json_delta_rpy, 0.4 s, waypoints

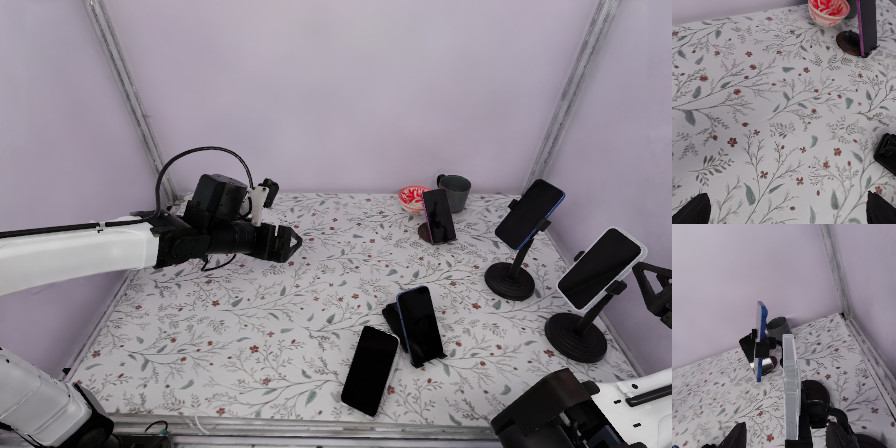R 185 -458 267, 98 10 -15, 3 -92 -39, 48. L 346 139 193, 64 -48 -60, -48 -86 18, 94. Camera -174 4 668, 76 3 -64, 2 -100 -2

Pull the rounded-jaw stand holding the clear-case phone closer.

{"right": {"position": {"x": 22.6, "y": -7.7, "z": -8.8}, "rotation": {"roll": 1.1, "pitch": 1.4, "yaw": -2.7}}, "left": {"position": {"x": 0.0, "y": 0.0, "z": 0.1}}}
